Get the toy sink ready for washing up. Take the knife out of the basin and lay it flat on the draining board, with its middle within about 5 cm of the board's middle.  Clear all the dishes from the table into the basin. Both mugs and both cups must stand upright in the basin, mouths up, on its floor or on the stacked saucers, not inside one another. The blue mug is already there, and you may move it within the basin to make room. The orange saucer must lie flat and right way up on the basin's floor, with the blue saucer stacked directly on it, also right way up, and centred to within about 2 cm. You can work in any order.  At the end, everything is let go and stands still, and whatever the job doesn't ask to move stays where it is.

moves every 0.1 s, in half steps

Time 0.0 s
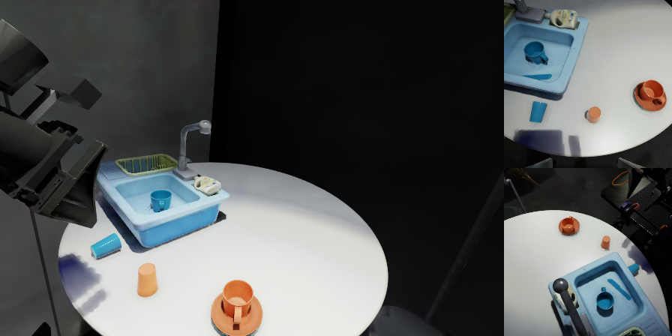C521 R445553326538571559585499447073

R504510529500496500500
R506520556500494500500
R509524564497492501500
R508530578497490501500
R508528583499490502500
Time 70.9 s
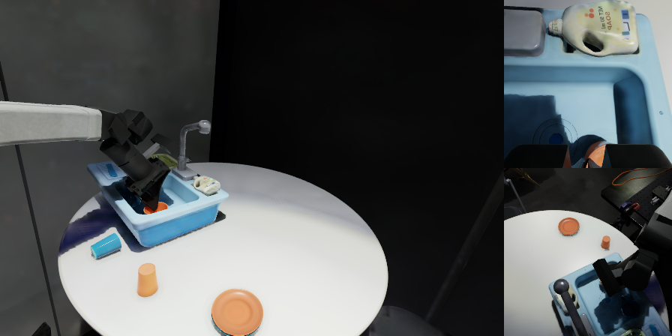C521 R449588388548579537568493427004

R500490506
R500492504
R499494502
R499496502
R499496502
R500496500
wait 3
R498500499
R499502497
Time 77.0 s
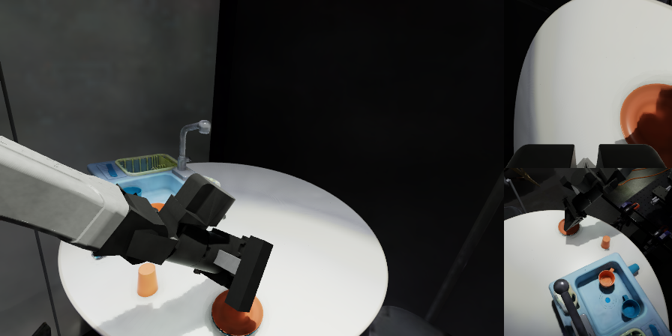C521 R504586348564561547472576441000

R548548476527520513500
R541538482526518510500
R536528486525514508500
R532526489523512507500
R527526491519510505500
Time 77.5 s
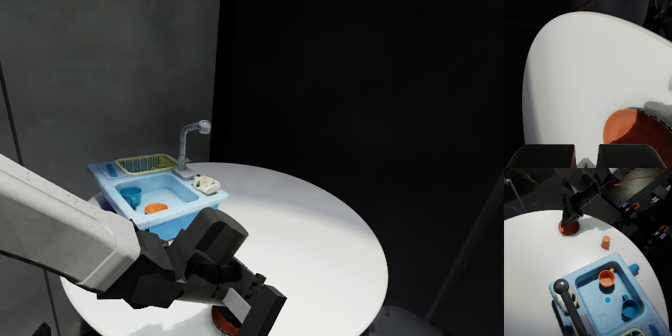C521 R512592341566559546459580456000

R522526494515508506500
R517526496513506505500
R517526496511506504500
R517528494511506504500
R518530492509506506500
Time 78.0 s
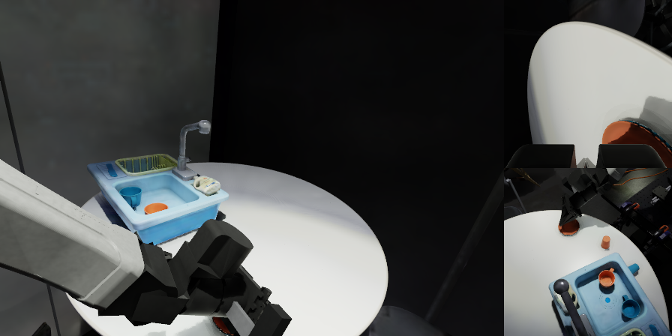C521 R514593339567558546455581463000

R516530493509504506500
R510526495507502503500
R508522501506500502500
R506520502
R505520504
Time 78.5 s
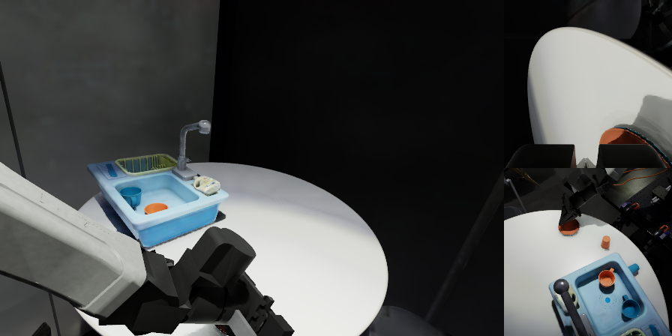C521 R515594338567558546454582465000

R505520504
R505520504
R504518501
R504508501
R504498501
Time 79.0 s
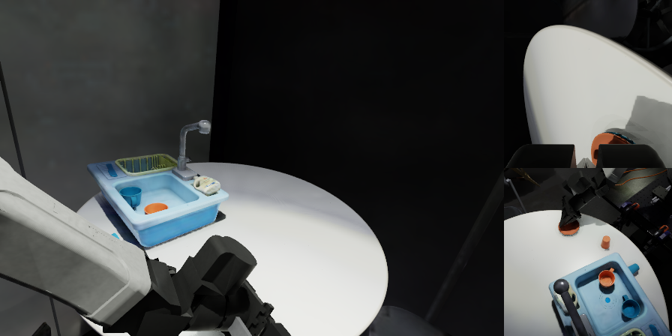C521 R515597338566559547453581466000

R504494501
R504494501
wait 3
R502500501
R502502501
R502510501
R502516501
R504522501
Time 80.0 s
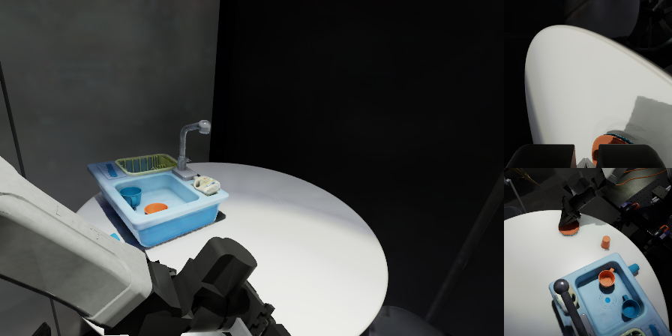C521 R516598338566558547453582466000

R504524501
R504520501
R504514501
R502506501
R502502501
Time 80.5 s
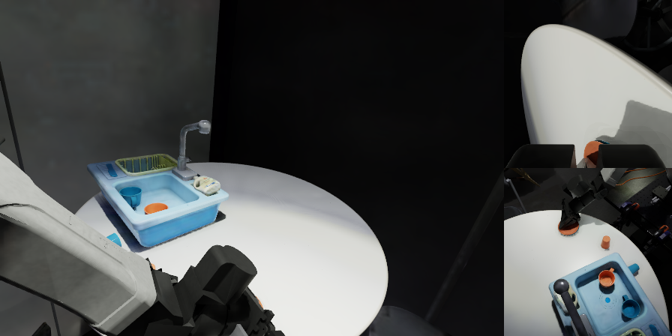C521 R516601339566558547453582466000

hold
R498504499
R497504497
R493502495
R483500489
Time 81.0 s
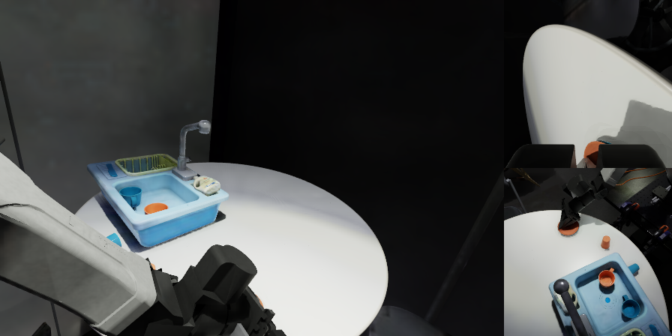C521 R516601339567557548454582467000

R474498483
R468492477
R465480475
R463478473
R463474475
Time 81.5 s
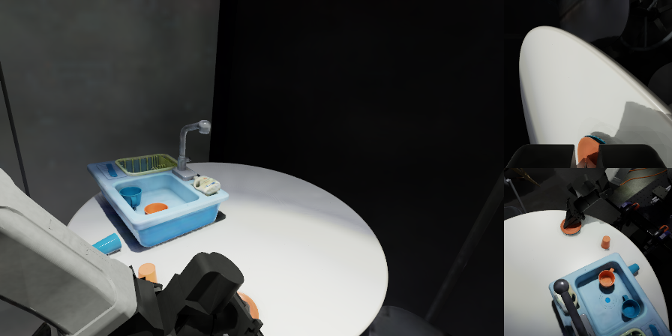C521 R511602335566558547452581467000

R465472475
R466468478
R469462479
R472456483503498493500
R480436486504498489500
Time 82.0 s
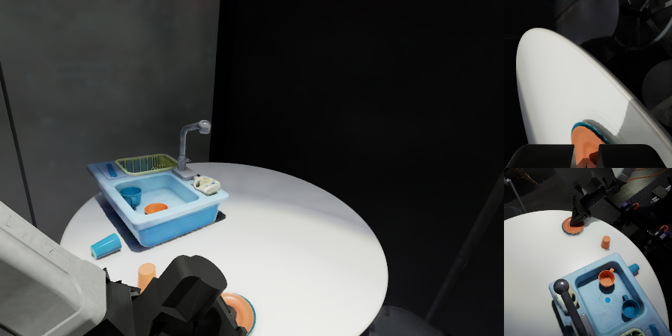C521 R505601331565560547450580467000

R485420490508498484500
R476398480511496483500
R459386467514494482500
R444404452512494485519
R436430445508494490519
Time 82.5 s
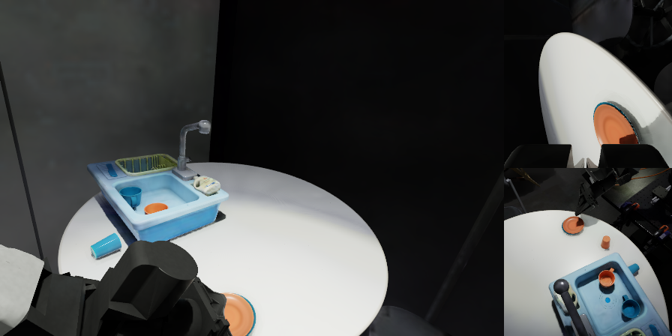C521 R499586324569552551456586472012

R444460457502494494517
R444502467496496500508
R442532473492496503509
R445542476490498505506
R455546482490498503500
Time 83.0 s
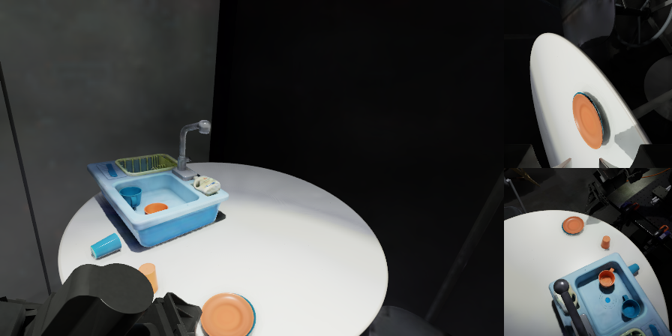C521 R490590317567555550453583470030

R471530491493500497500
R483520495494500493500
R493524502493500495500
R499528508495500496500
R501530509
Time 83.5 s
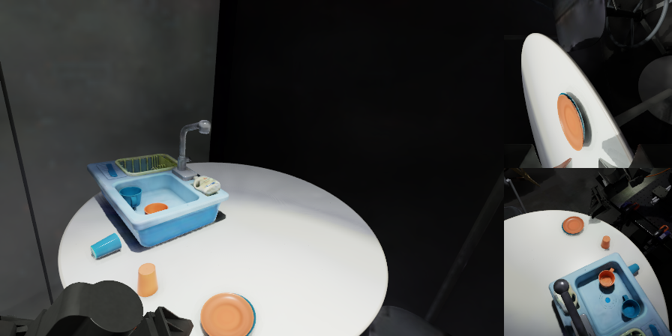C521 R487597316566558548452582469029

R499518508
R502510507
R503506508
R501512509
R501514509
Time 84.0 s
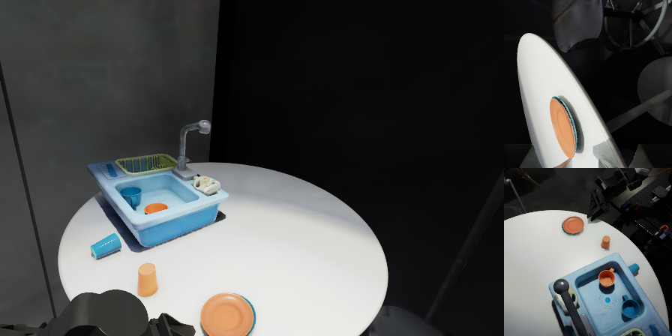C521 R488601316566558548452582468029

R501510509
R502508507
R498508506
R496508505
R494510504
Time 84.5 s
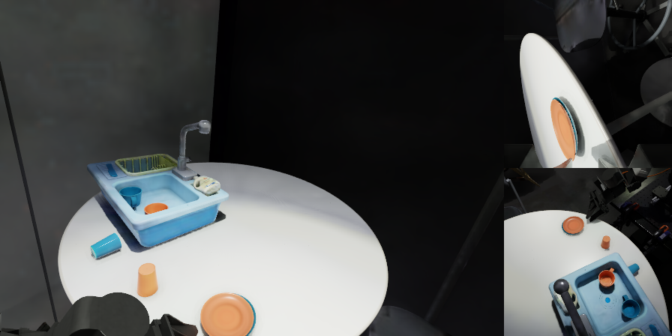C521 R489601317568556548453583469029

R495508502
R493508502495498502500
R492510503495498502500
R493510502495500502500
R493508502
R494508500
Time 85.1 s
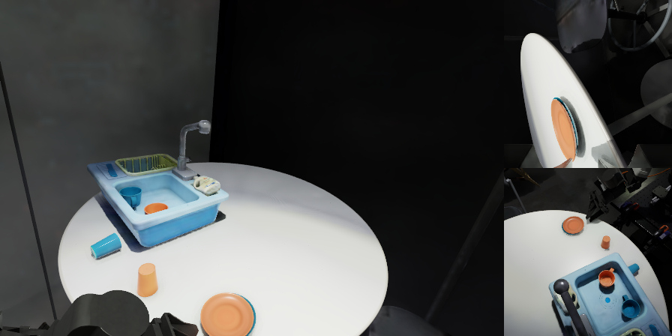C521 R489601318568555548454583469029

R494508500
R494508500
R494508500
R496506500
R499502504
R503500508
R509498510
R515496512
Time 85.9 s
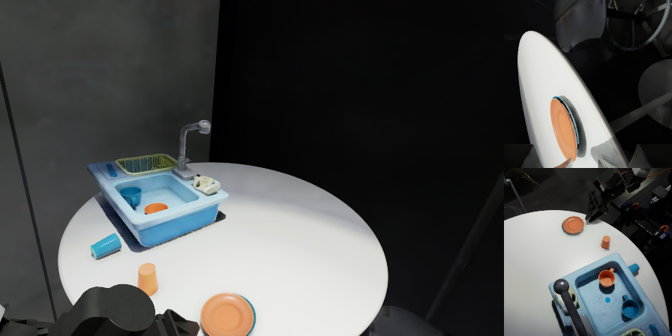C521 R489601319567557547453582467029

R518494514
R523494513
R523492511
R520492508
R519492507
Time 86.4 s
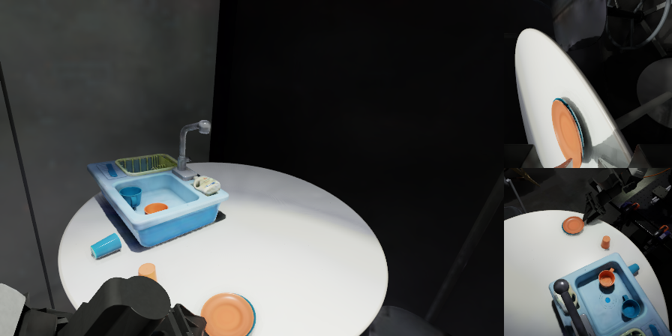C521 R492601321566559547452581466028

R520490510
R522490511
R520490510
R519490507
R516488504
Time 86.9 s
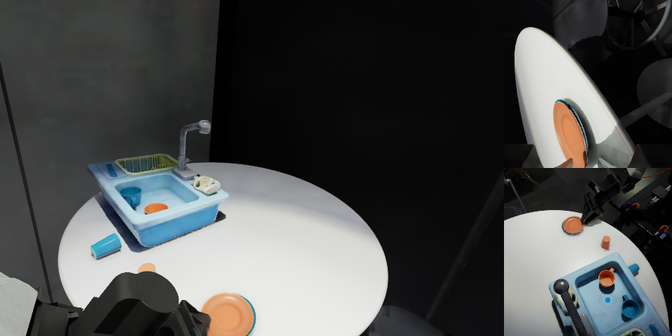C521 R493601323566559547452581466028

R514488503
R513490501504502495500
R512490503504502495500
R513488501504502495500
R513488501504502495500
R512490503504502495500
R512490503
R511490500
R508490501
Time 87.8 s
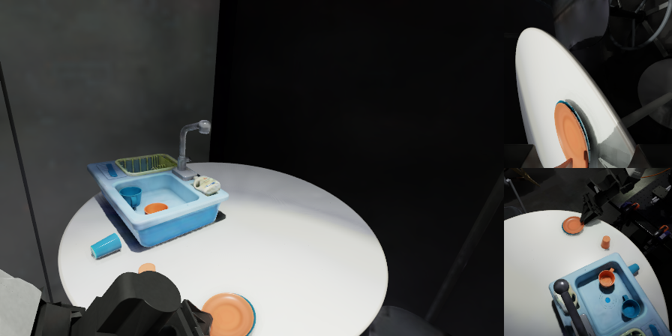C521 R494601323566559547452581466028

R506490500
R506490500
R506492500
R504492501
R501494503
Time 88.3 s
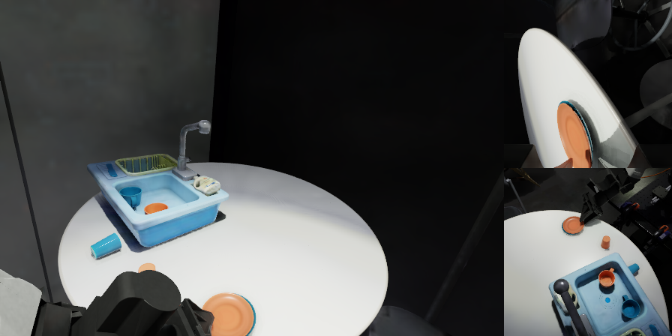C521 R495600323567558547453582466028

R502496501
hold
hold
R499498502502498501471
R499498502500498500471
R500492500501500498484
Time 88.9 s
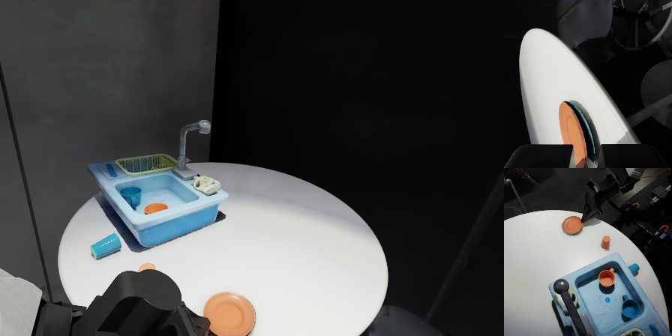C521 R495600324567557547453582467000

R500486500
R504468501505500493500
R506450502506500490500
R507432503508500486500
R509416504509500482500
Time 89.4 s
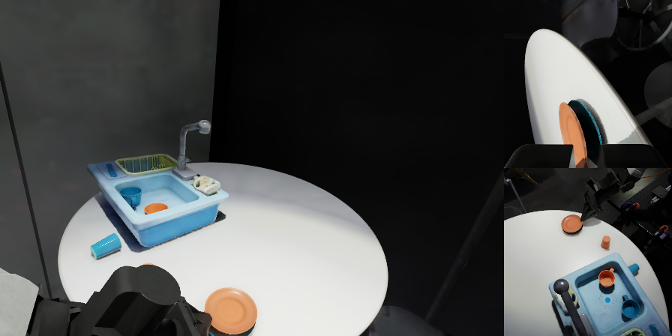C521 R495598324568555548455583468000

R507426503508500484500
R506442502507500488500
R502464501505500493500
R502474501502500494500
R500474500
R502474501
R502474501
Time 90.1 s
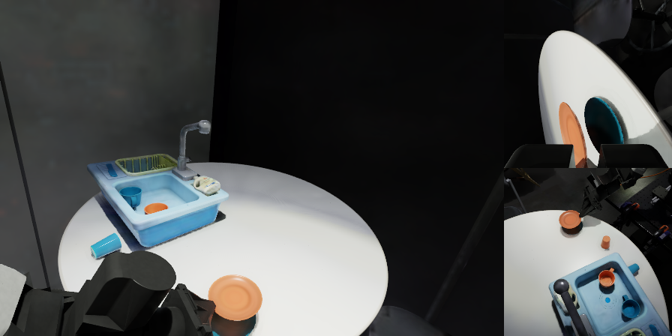C521 R496590324571550550460587470000

R500476500
R500478500
R500488500
hold
R498506499
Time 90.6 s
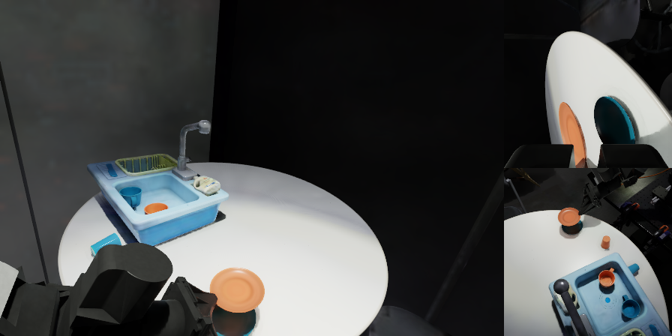C521 R497587325572547550462588472000

R498506499
R498506499
R498506499
R498506499
R498506499
R498504499
R500504500
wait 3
R486490525499496502500
R475478548499492504500
R475476546499492504500
R467464556501490503500
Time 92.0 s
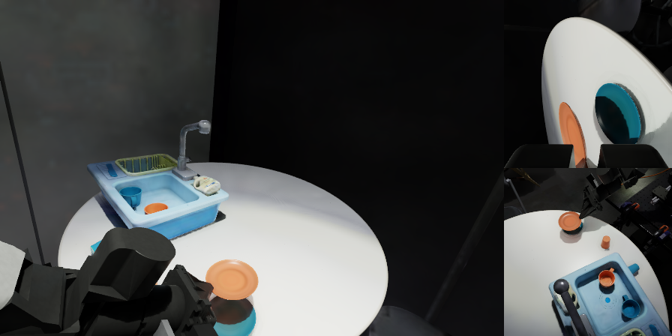C521 R494585330569549553462587468000

R465460555500492504500
R461456562500494506500
R453454570500492506500
R452454567499494508500
R452460561496496509500
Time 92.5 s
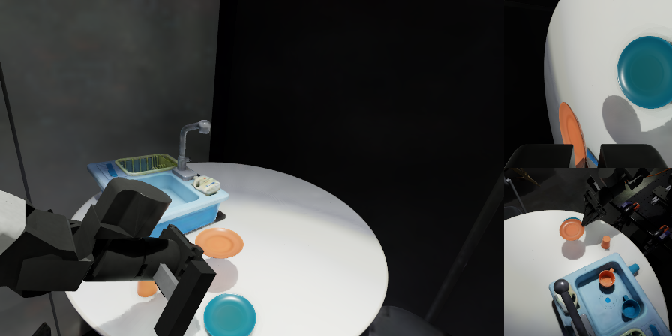C521 R486577345564551558463586465000

R453464559496496511500
R451466558494496510500
R449466558494496510500
R448470557494498510500
R445476558491498512500
